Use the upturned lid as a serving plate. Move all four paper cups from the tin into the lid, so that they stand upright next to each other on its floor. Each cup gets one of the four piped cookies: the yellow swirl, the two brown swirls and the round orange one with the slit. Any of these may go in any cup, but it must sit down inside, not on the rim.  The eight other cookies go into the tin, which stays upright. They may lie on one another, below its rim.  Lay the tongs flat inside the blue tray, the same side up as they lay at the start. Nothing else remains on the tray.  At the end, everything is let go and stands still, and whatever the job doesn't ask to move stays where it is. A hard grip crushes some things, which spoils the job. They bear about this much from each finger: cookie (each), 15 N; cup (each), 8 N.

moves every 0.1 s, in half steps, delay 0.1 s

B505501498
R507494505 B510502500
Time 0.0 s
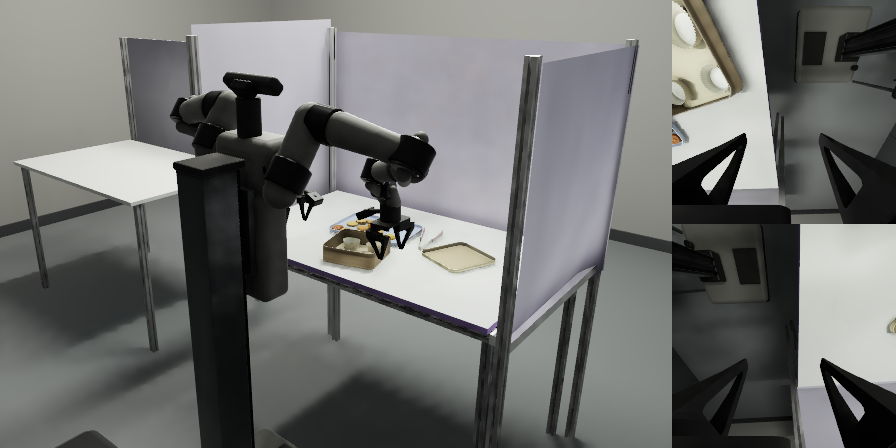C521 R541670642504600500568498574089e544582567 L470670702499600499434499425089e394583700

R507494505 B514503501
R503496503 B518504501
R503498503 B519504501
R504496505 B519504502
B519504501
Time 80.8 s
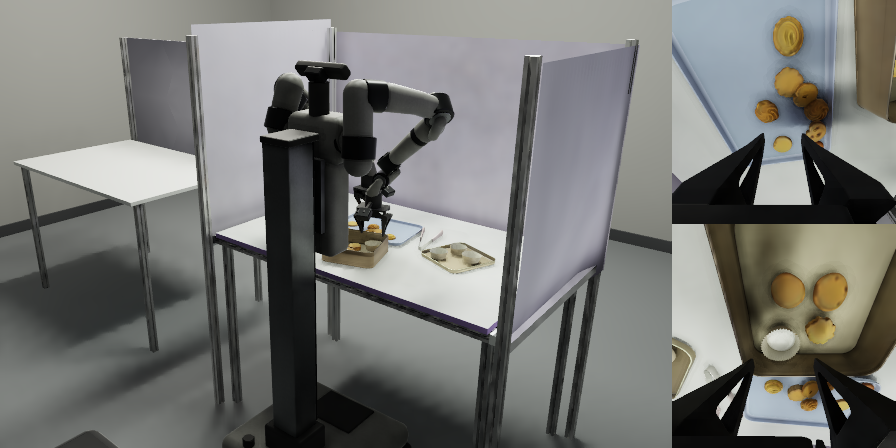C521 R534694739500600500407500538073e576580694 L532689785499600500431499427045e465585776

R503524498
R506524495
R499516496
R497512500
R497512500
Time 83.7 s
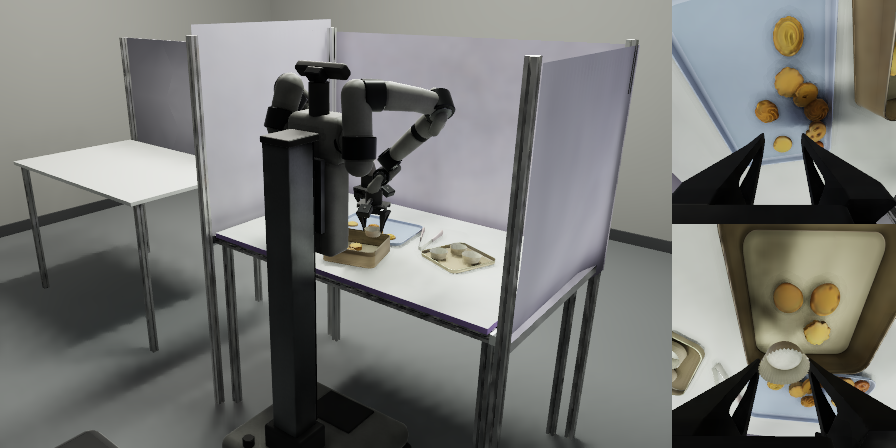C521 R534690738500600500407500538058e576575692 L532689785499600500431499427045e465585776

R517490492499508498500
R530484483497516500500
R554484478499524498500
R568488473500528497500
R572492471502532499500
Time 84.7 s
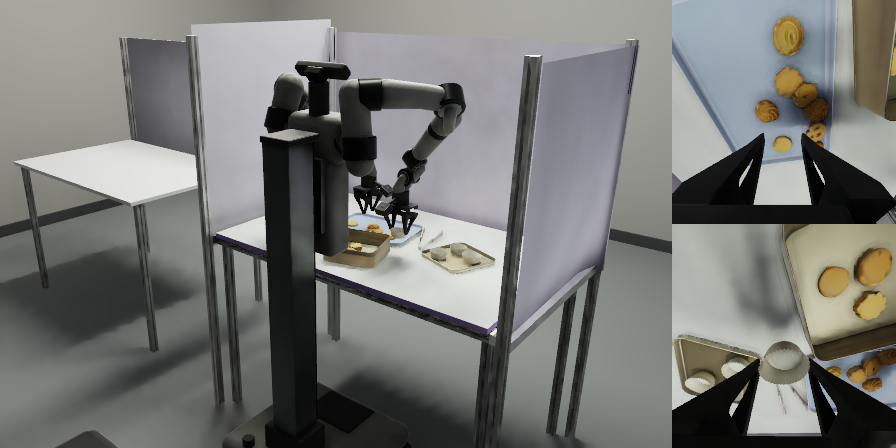C521 R556686726499600498428501569058e580570673 L532689785499600500431499427045e465585776

R571498474502530499500
R574498471502532499500e506502447
R572500468502532499500e506504447
R572502468500532500500
R568506466498532501500
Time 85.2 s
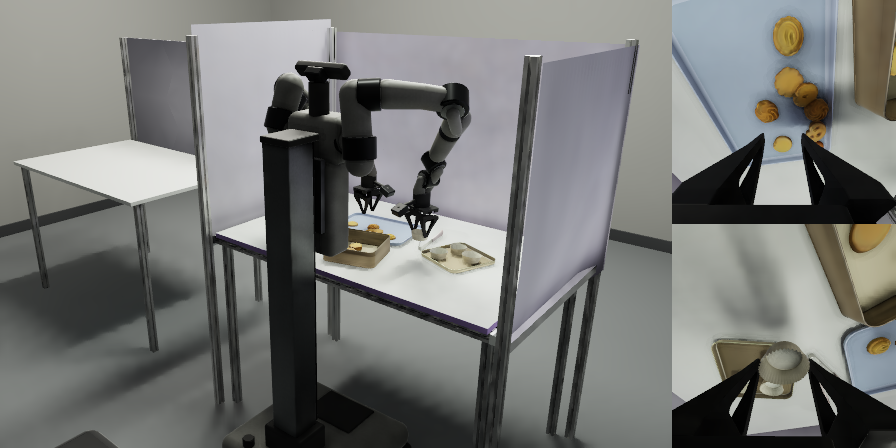C521 R573686718500600499448501585058e581568662 L532689785499600500431499427045e465585776

R567506469500530500500
R567510469502530499500
R565512469503530500500
R563520470501532502500
R561526474500530500500
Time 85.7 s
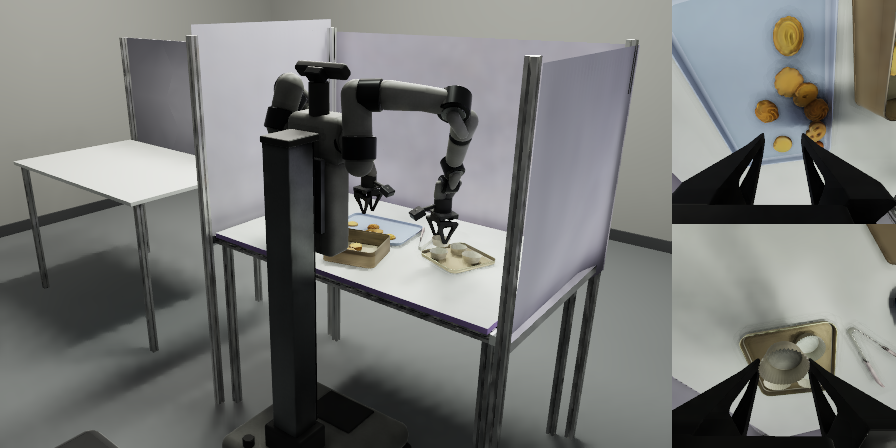C521 R589688710499600498472502596058e581570656 L532689785499600500431499427045e465585776

R536522484500518500500
R520528489502516499500
R517534496503516500500
R518538493500516500500
R510528497500512500500
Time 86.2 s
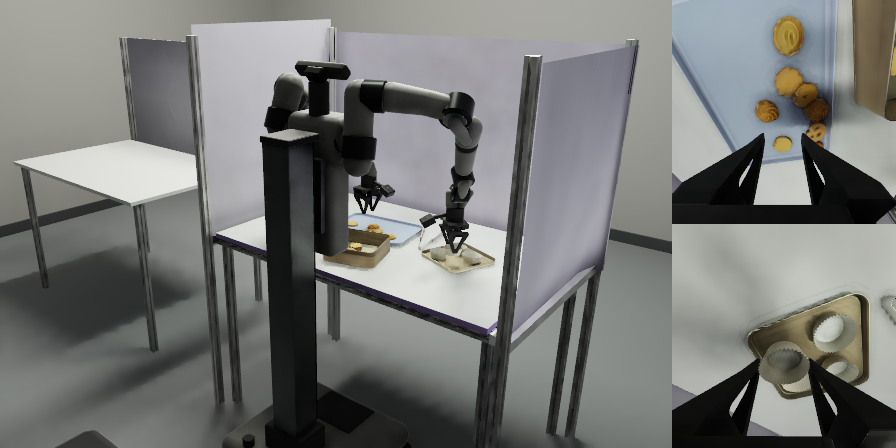C521 R597694706499600498488502599058e583574655 L532689785499600500431499427045e465585776

R502522506
R503520507
R504520505
R501518504
R505514506
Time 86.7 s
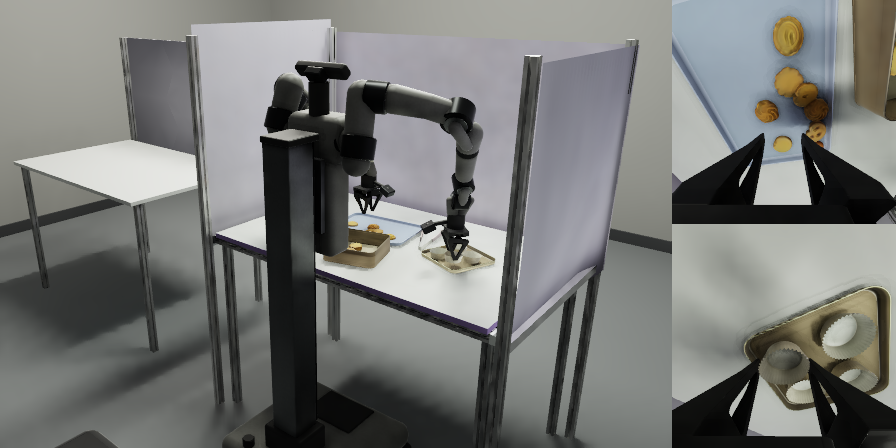C521 R597699705498600498492502600058e584577657 L532689785499600500431499427045e465585776

R505514506
R505514506
R504514505
R505510506
R505504506
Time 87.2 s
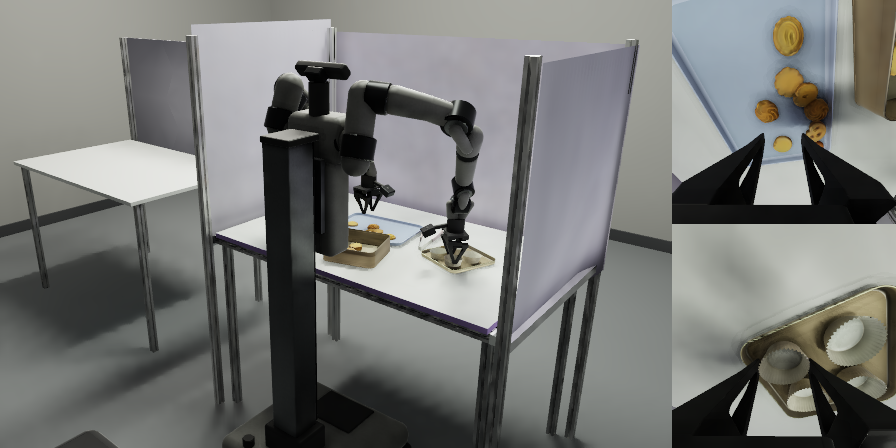C521 R597702705498600498493502600058e585579658 L532689785499600500431499427045e465585776

R505502506
R503502507
R505502506
R503500507
R502500503
hold
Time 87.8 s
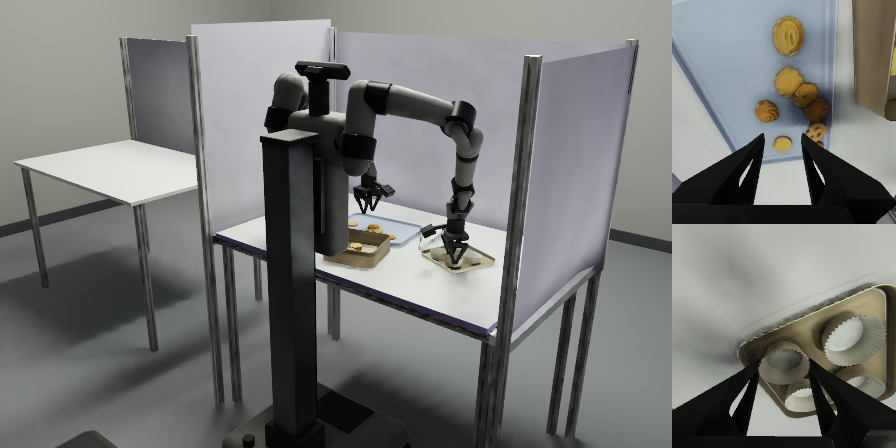C521 R597703706498600498493502600058e585580659 L532689785499600500431499427045e465585776

hold
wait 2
R500502500502500499512 L489500509
R500502500500500497512 L479500519
R499476498499498498508 L472500525
R499448498 L468500528
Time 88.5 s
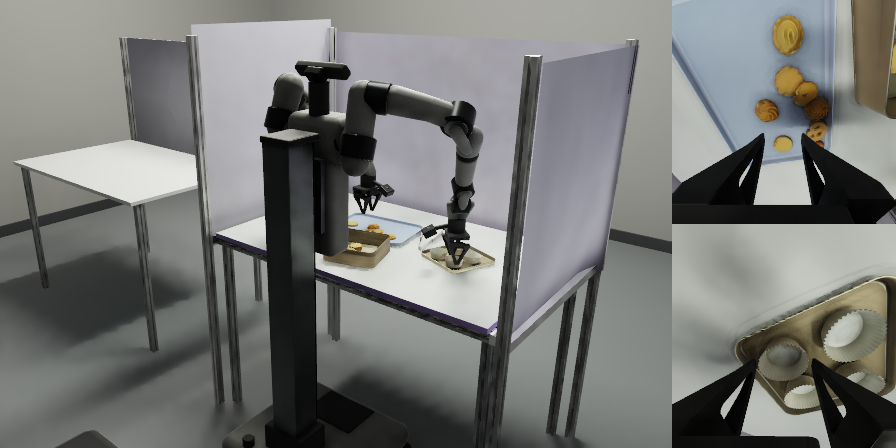C521 R598702707500600499493501600068e585579659 L531689786500600499431500428045e464585776

R487454516 L469500525
R486474527 L469500525
R463492543 L470498527
R448496554500498503500 L469498525
R447496558 L472498522
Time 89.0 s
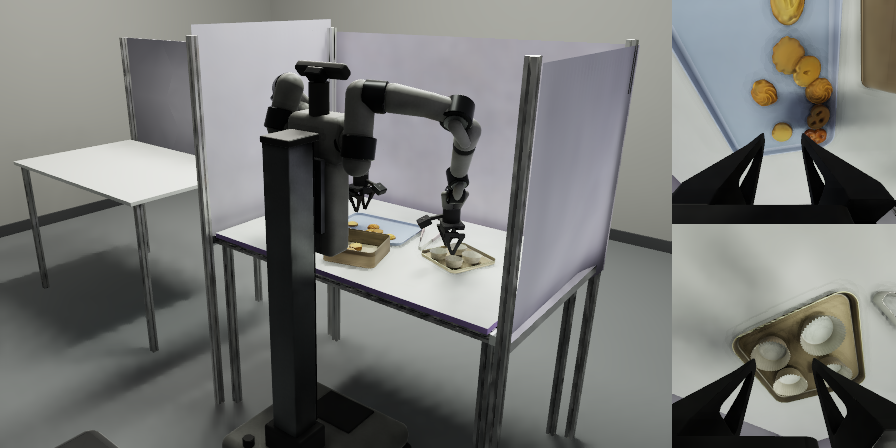C521 R594696712501600499492501600069e584576659 L524689791500600499431499427045e459583776

R449496558500496500500 L475498523
R447498555 L475498523
R446498554 L473498521
R447498555 L473498521
R446498554500496503500 L475498520
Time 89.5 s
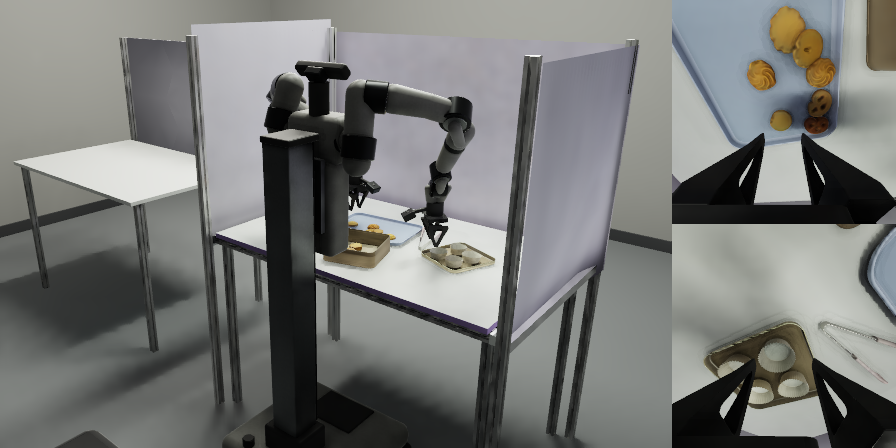C521 R583695727501600500490500600069e584578667 L519689796500600499431500427045e456582775

R444498552 L477498519
R446498551 L478498517
R446498554 L478500517
R444500552498496501500 L480498516
R448500550e496528537 L481498515
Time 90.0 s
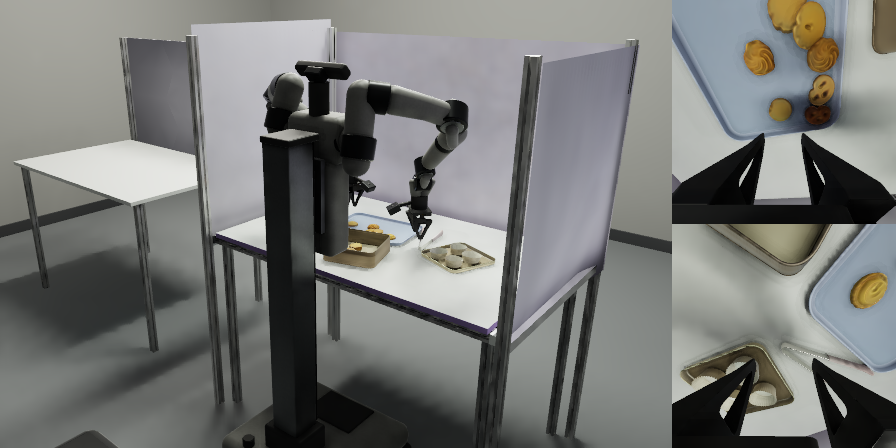C521 R571694741501600501488499599069e584582677 L515689800500600499431500427045e453581775

R450500550e496528537 L480498513
R452500549498498501500 L481498515
R449500548 L483498514
R456498548 L484500512
R463500543497498500500 L486500508
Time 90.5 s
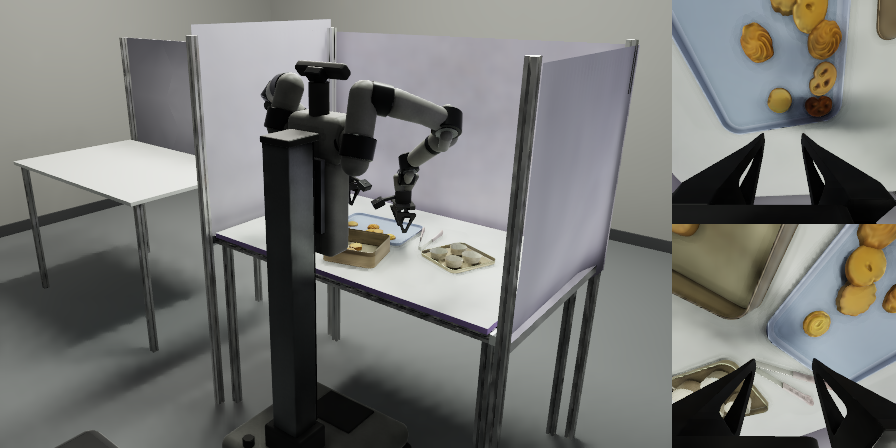C521 R559693755500600501486499599069e582587687 L512689802500600499431500427045e451580774

R471502528 L489500506
R476502522 L489500506
R481502518 L491500505
R482502517 L491500505
R484502512 L493500503
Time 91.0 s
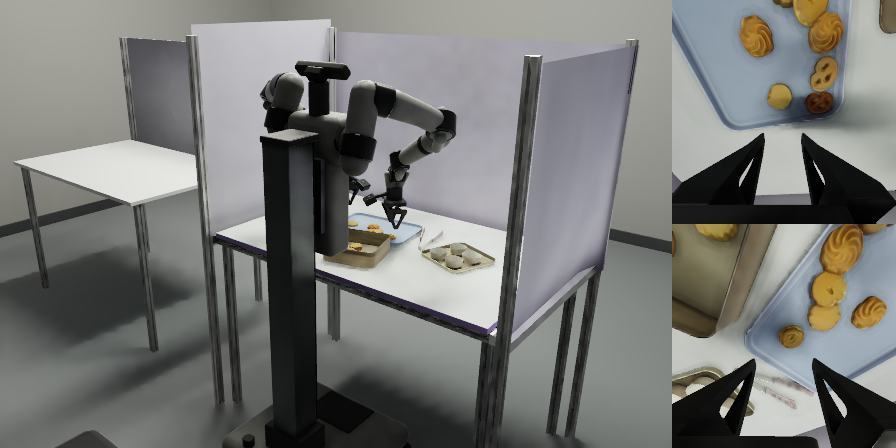C521 R553693763501600501484500599069e579590694 L511689803500600499431500427045e451580774

R489502509 L493500503
R494506502 L493498503
R499510498 L497498502
R502512496
R502512496 L500500500
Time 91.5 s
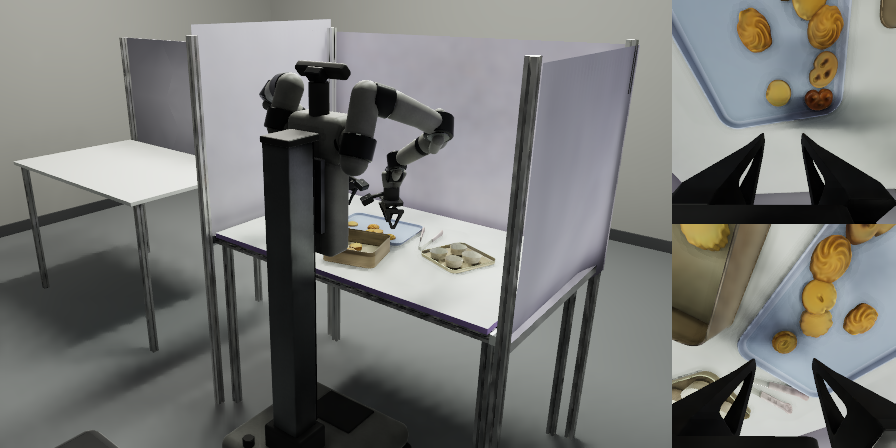C521 R551694764500600500484500599069e578592696 L510689804500600500431500427045e450580774

R500512497
R500510497
R500506497
hold
hold
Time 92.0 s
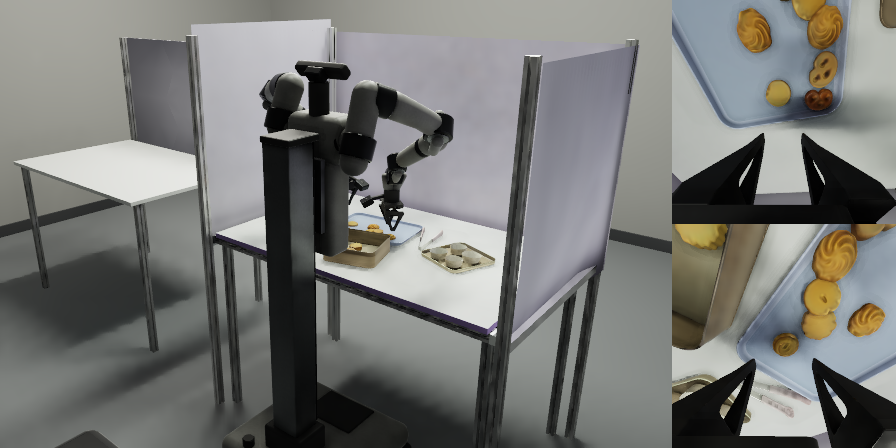C521 R551696764500600499485501599069e578594696 L510689804500600500431500427045e450580774

hold
R496518501500498500483
R494530502500498500483
R490530500500500503491
R491524502
R497520502
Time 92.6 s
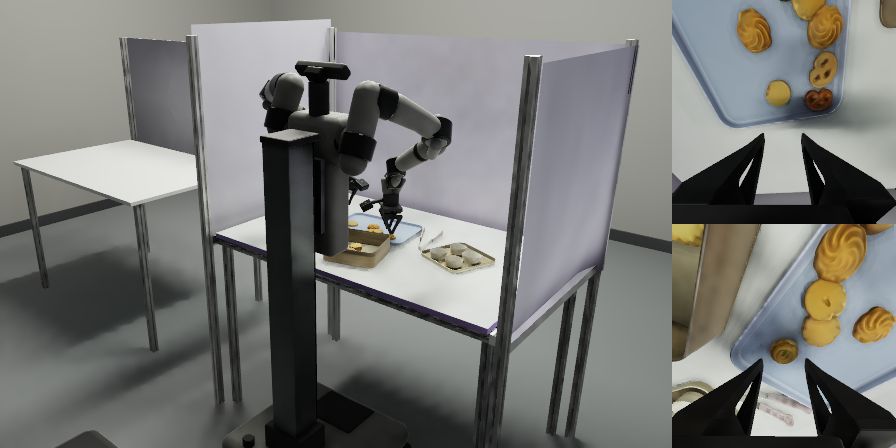C521 R550700765500600499485501599051e577597697 L510689804500600500431500427045e450580774

R498518501
R496514501
R498514501
R498514501
R498514501
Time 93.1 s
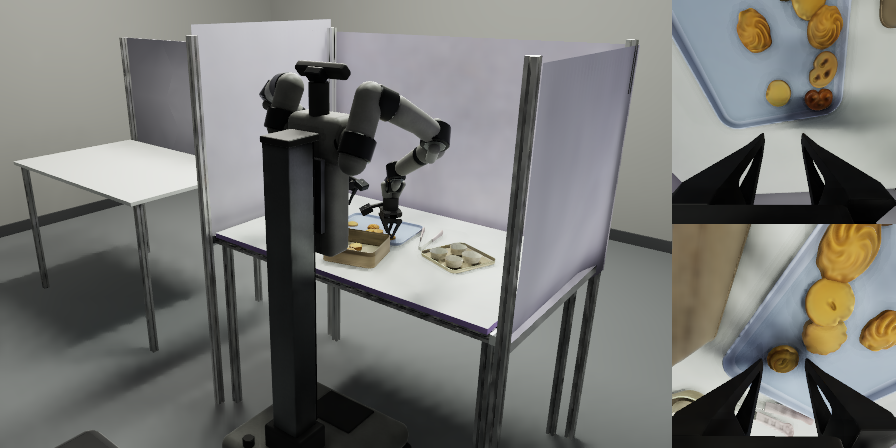C521 R550704765499600499486501599051e576599698 L510689804500600500431500427045e450580774

R497512500
R497506500
hold
hold
hold
R500502500500498500485
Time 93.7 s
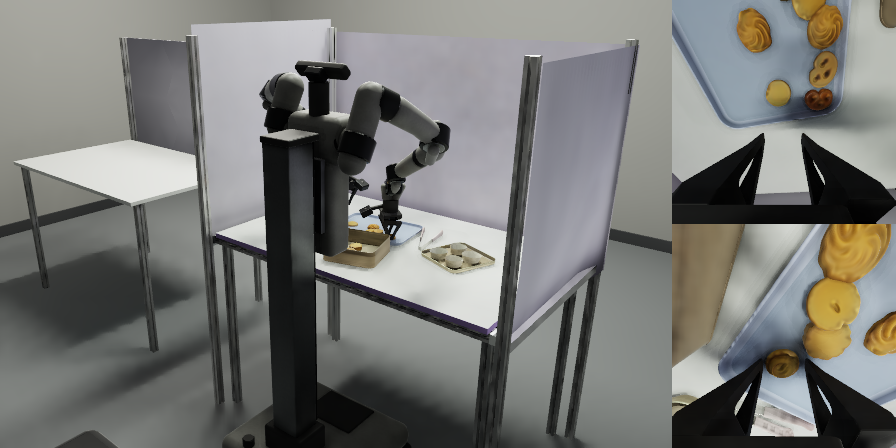C521 R550706765499600499485500599051e576601699 L510689804500600500431500427045e450580774

R500500500500498500485
R500500500500500500492
hold
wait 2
R500472503
R499442506502500499500
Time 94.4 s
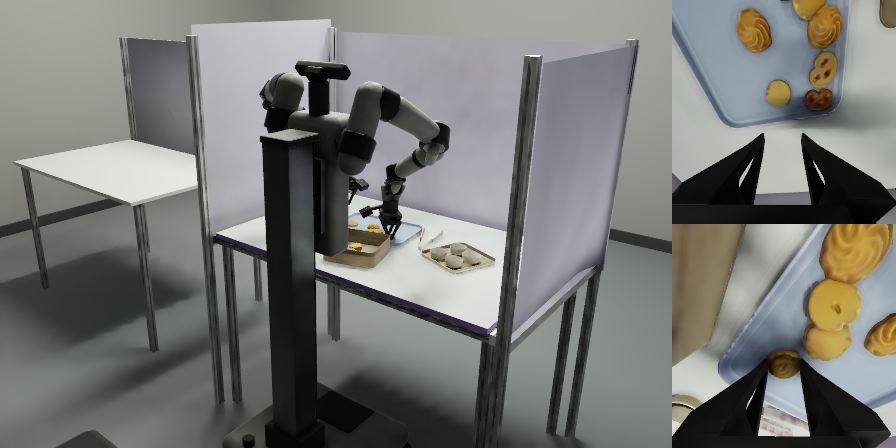C521 R550706765499600499485500599038e576600698 L510689804500600500431500427045e450580774

R500424510
R513424510
R511454507
R507480502
R505496496
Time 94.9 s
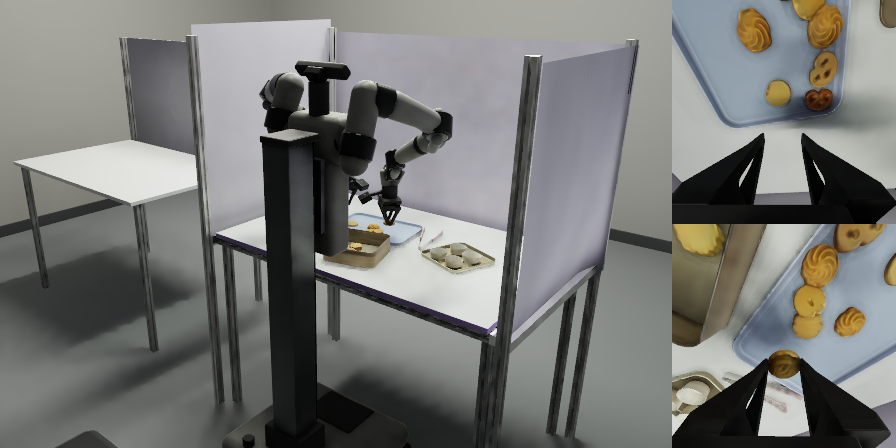C521 R550693767500600501483499599038e577592697 L510689804500600500431500427045e450580774

R503498495
R501498494
R502498496
hold
hold
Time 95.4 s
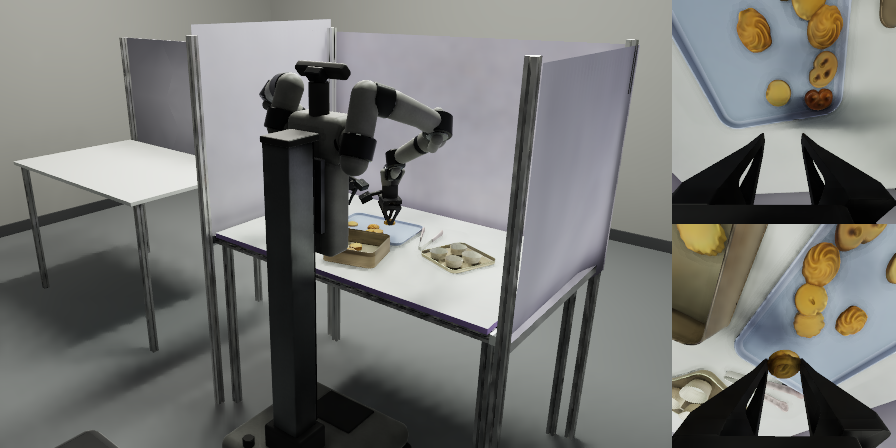C521 R550693767500600500484500599038e578591696 L510689804500600500431500427045e450580774

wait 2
R523502481 L506504495500502500508
R545504464 L514506492500506500508
R562506453500504500500 L518510488500508500500
R564504455 L523510484500508500500
R559504456 L522510483500508500500
